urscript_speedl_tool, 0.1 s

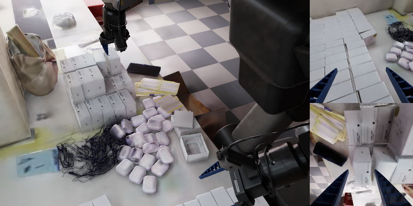R -179 661 1085, -10 97 20, -91 0 -42, 57. L 131 636 373, -81 58 -4, -4 1 100, 101. Camera 871, 0 67 75, 100 0 0

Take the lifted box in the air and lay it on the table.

speedl(in_tool([-0.011, 0.009, 0.040, 0.00, 0.00, 0.00]), a=5) # right
rq_move(113) # right
speedl(in_tool([0.000, 0.000, 0.000, 0.00, 0.00, 0.00]), a=5) # left
rq_move(0) # left
